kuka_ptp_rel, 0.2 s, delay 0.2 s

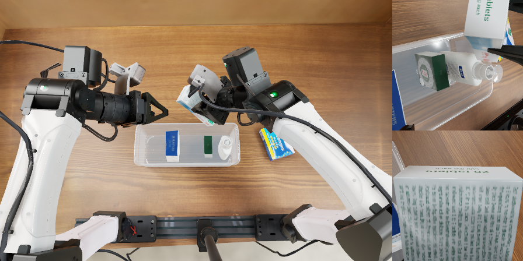R joints 30 90 76 -38 -24 -25, 318 18 219, 27 63 -73, 90 -44 -5, 41. L joints -4 81 79 -72 42 -5, 273 121 263, 17 -69 -71, -14 -72 67, 50. Camera 61 30 788, 30 -1 -95, -1 -100 0

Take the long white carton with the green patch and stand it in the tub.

R: PTP_REL {A1 0.25, A2 -0.94, A3 -1.50, A4 1.33, A5 -0.62, A6 -0.57}
R: GRIP(39.2)
L: PTP_REL {A1 0.53, A2 0.94, A3 0.90, A4 -1.26, A5 1.11, A6 1.34}
L: GRIP(48.9)
